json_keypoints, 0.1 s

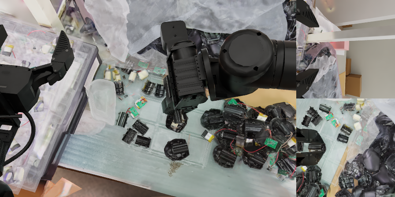R 365 -39 49, 0 0 -100, 11 -99 0, 21. L 480 242 257, 95 -13 -29, -14 -99 -1, 108. Camera 175 44 750, 30 -1 -95, -4 -100 0
{"right": {"points": [364.7, -39.5, 169.3, 362.6, -18.7, 49.4, 366.9, -59.6, 49.2]}, "left": {"points": [366.7, 257.5, 291.9, 471.4, 178.7, 255.7, 489.3, 305.2, 257.5]}}

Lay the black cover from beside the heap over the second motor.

{"right": {"points": [356.7, -37.7, 169.2, 356.6, -28.0, 49.1, 355.5, -47.9, 49.2]}}
